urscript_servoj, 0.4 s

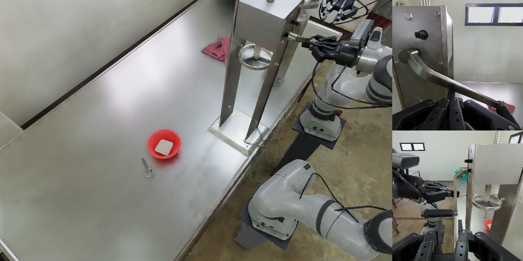R joints 14 -75 -35 -140 40 80 -75, 168 -254 624, 7 96 -28, 100 -7 0, 30. L joints -17 -66 -50 -134 24 127 -72, 186 -94 615, 98 -4 -18, -4 -100 0, 0. Camera 86 706 1198, 31 -42 -85, -81 -58 -1
servoj([0.2464, -1.3019, -0.6066, -2.4468, 0.7000, 1.4016, -1.3075]) # right
rq_move(168) # right
servoj([-0.2963, -1.1564, -0.8806, -2.3353, 0.4219, 2.2170, -1.2506]) # left
rq_move(255) # left

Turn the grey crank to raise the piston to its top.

servoj([-0.1785, -1.0673, -0.8531, -2.0812, 0.4005, 2.1459, -1.1233]) # left
